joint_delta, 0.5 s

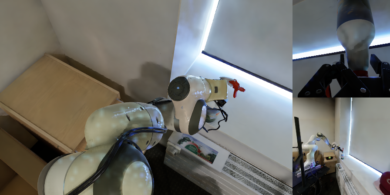R joints 36 42 -62 -126 20 179 34, 593 -357 253, 32 -64 -69, 90 44 1, 58. Camera 150 6 1024, 51 -8 -85, -15 -99 0

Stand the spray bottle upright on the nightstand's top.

R509495490497498496498446
